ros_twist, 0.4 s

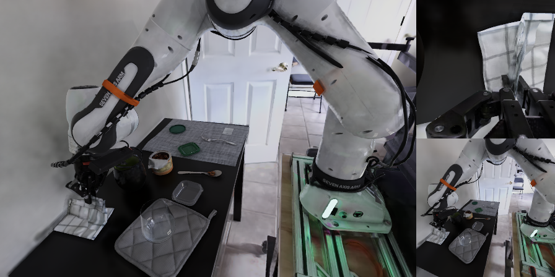R 690 192 65, 12 26 -96, 4 96 26, 9. Camera 178 505 555, 28 -80 -54, -95 -30 -5

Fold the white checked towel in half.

twist: {linear: {x: 0.000, y: 0.001, z: 0.001}, angular: {x: 0.01, y: -0.01, z: 0.00}}
gripper: {position: 0.000}
